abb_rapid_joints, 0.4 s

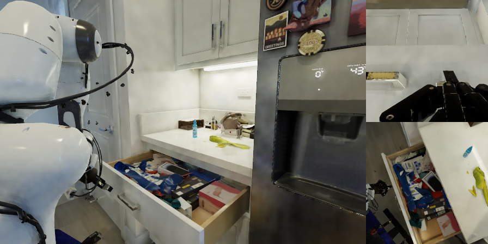R joints 34 28 8 -133 -95 141 147, 440 289 -153, 61 -22 -76, 33 94 0, 1. Camera -112 -374 293, 89 43 -16, 44 -90 0
MoveAbsJ [34.0,27.9,8.2,-133.1,-95.0,141.5,146.7], vmax, fine, tool0;
g_MoveTo 1.4;

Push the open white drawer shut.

MoveAbsJ [33.5,28.2,7.3,-132.1,-95.4,142.4,145.3], vmax, fine, tool0;
g_MoveTo 1.5;
